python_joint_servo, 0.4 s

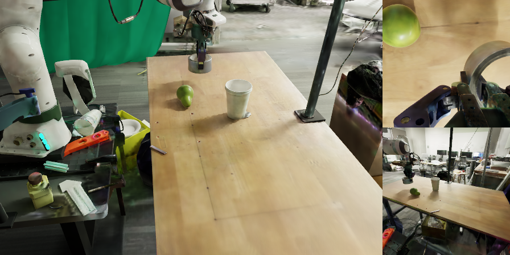R joints 22 16 2 -116 -2 132 28, 541 242 95, -1 -1 -100, 4 100 -1, 11. Camera 403 -874 612, 7 81 -59, 100 -9 0
arm.servo_j([0.382, 0.284, 0.041, -2.031, -0.043, 2.312, 0.488])
arm.gripper.move(0.011)

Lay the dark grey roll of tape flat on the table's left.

arm.servo_j([0.425, 0.392, 0.050, -1.967, -0.054, 2.362, 0.565])
arm.gripper.move(0.000)
